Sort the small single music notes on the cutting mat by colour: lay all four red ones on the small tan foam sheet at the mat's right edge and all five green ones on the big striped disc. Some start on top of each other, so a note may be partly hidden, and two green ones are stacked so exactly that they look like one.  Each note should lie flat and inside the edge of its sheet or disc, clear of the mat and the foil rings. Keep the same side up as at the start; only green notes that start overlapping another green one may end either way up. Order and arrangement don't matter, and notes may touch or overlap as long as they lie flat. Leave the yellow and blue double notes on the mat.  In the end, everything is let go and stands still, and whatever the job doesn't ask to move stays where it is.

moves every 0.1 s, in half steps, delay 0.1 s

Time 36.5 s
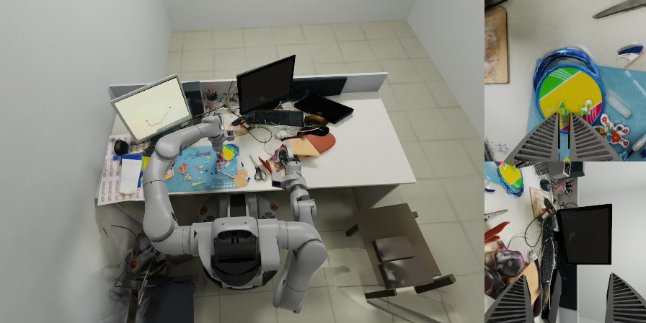C560 R549758412493531595498405530119e530769262 L467822452503599514519513403014e432694376

hold
Le492504500
Le492504500
hold
hold
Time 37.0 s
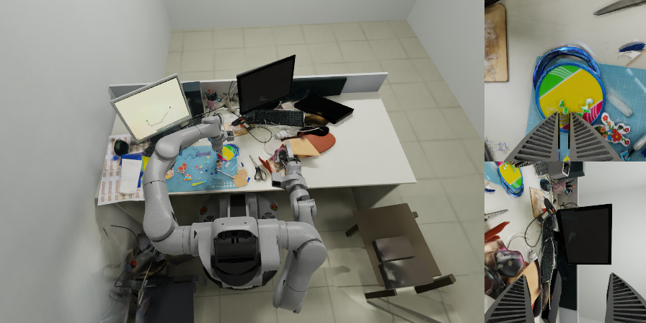C560 R549758412493531595498405530119e530769262 L466823452503599514519513403014e431695376

hold
hold
L492486496500510500485
L482474493498518502485
L459468488496540506500
L443468483494560510500
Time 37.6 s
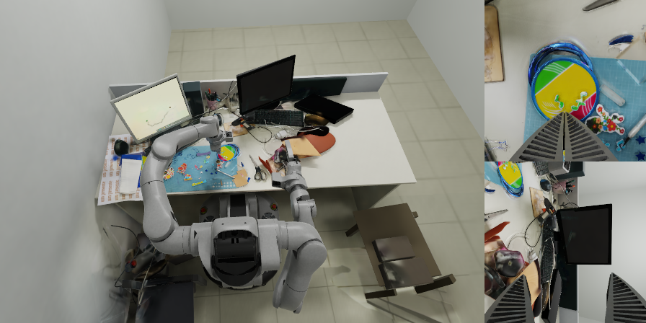C560 R549758412493531595498405530119e530769262 L463821449502599511509511401000e428693375

L429476476490576507500
L425484474490584507500
L425494474490578505500
L433500477490570502500
L449504483492548502500
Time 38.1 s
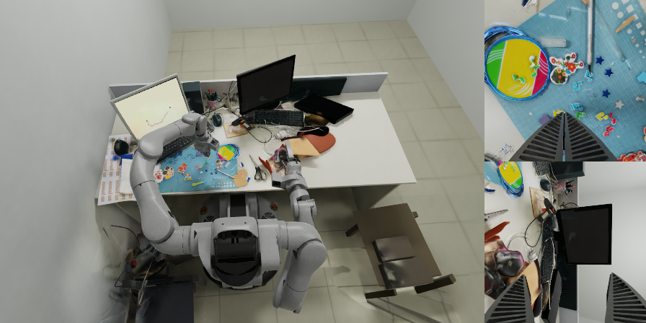C560 R549758412493531595498405530119e530769262 L444818441499600501440501420000e419688373

L467508486494530502500
L484506495498514500500
L494504498
L496502502
hold
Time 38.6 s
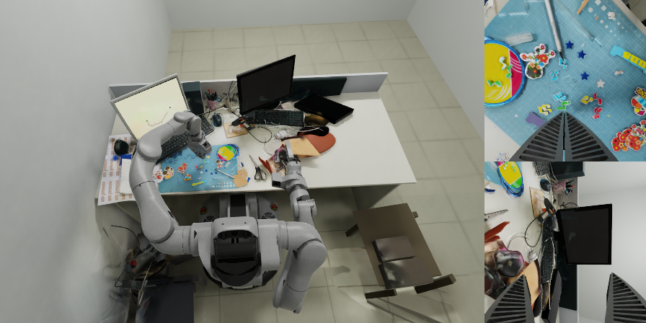C560 R549758412493531595498405530119e530769262 L439819440499600499430499428000e418690373

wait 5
L498514498
L496530498
L496532496
L500524496
L502514498
